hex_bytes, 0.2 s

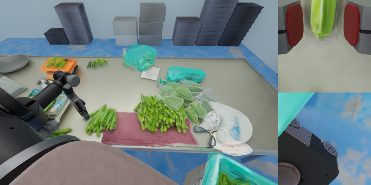R 559 796 -238, 0 100 0, 13 0 -99, 106. L -428 831 490, -1 100 0, 74 0 -68, 44. Base. Head 30 48. Camera 862, -1 74 67, 100 1 0

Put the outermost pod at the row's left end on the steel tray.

80080080080080080000884D81B8277E78018728B3800800800800800
